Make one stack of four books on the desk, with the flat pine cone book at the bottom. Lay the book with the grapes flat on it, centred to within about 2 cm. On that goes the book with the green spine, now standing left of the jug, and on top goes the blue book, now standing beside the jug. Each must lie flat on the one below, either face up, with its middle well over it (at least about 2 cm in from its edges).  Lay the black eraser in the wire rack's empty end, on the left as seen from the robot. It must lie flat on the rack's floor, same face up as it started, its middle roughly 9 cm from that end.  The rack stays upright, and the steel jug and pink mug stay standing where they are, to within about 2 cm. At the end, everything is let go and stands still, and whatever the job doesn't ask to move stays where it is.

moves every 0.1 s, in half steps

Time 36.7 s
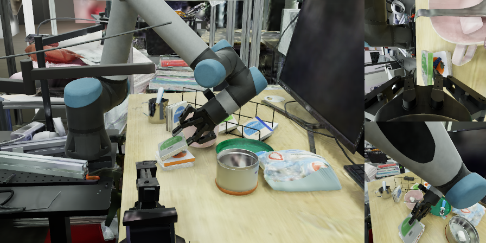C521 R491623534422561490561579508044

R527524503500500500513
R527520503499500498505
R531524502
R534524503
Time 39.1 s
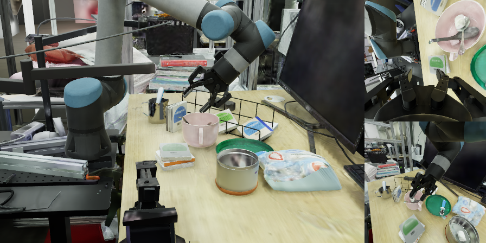C521 R501597543430572496572570497060

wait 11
R499504506499502498500
R500508517494504495500
R500512537488510487500
R500518559479514478500
R498522583473520465500
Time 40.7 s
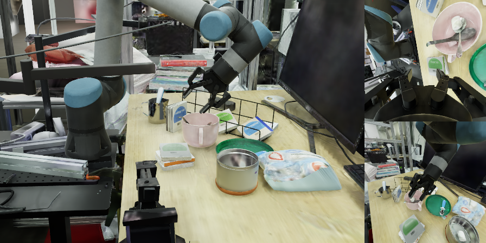C521 R501599546433574495574566491060

R496526604467528457500
R492530623466534448500
R487532637466538443500
R483532648470544438500
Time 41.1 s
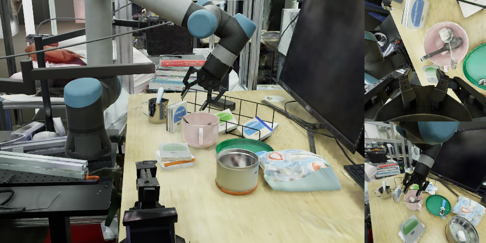C521 R500602558445583491582551475060

R476530652475546434500
R469528655482548434500
R463524654489548434500
R458520648497548438500
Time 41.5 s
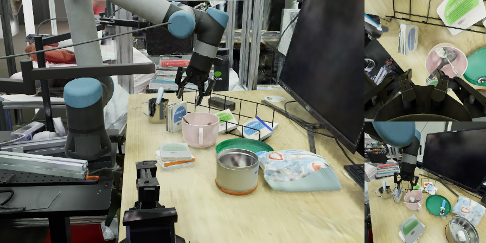C521 R497607578471595490585521452060

R455516636505546442500
R452512623510542449500
R455508606511536457500
R461504587512528465500
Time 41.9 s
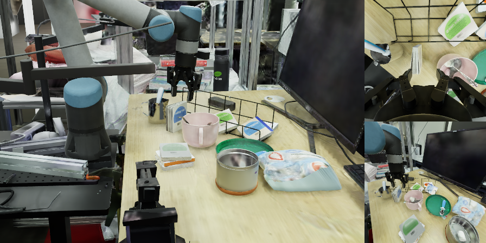C521 R492609593491600496578505438060

R469502564509520474500
R480500541507512483500
R487498524505508489500
R492498513504504495500
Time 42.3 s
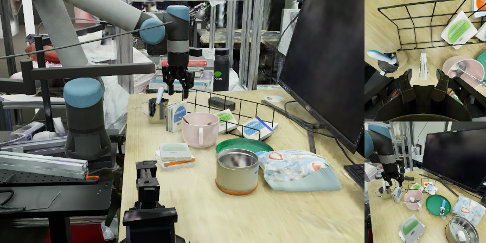C521 R489609599499600499574500433060

R496496508
R496496505
R498496504
R500496503
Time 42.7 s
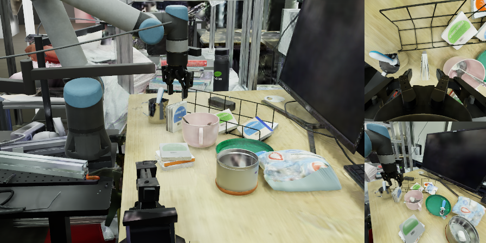C521 R489609599500600500574500432060

hold
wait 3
R500510500
R502518499
R502522499
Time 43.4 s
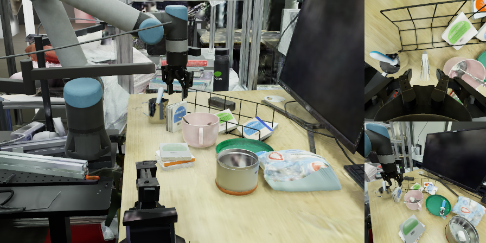C521 R489609600500600500574500432060

R500528497500500500488
R499528498498500501488
R499528498498500501488
R499526498
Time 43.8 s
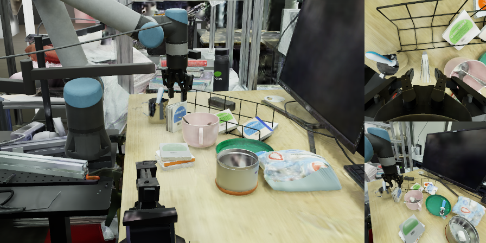C521 R489612600500600500574500432053

R500526497
R500524497
R500522497
R500520500
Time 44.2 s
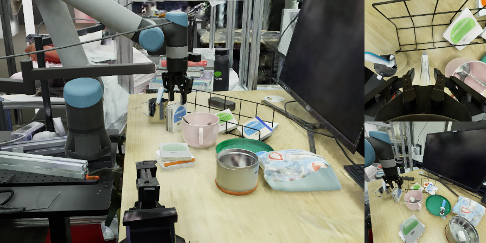C521 R489614600500600500574500432048

R500518500
R499518498
R499516498
R499514498
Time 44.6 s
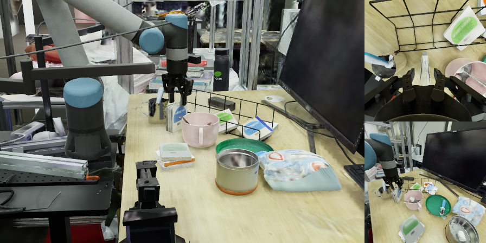C521 R489616600500600500574500432048

R499514498
R500512497
R500512497
R500512497
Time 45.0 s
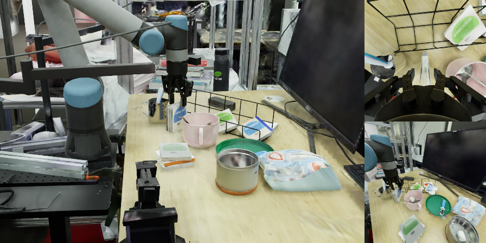C521 R489617600500600500574500432048

R500512497
R500512497
R499512498
R499512498
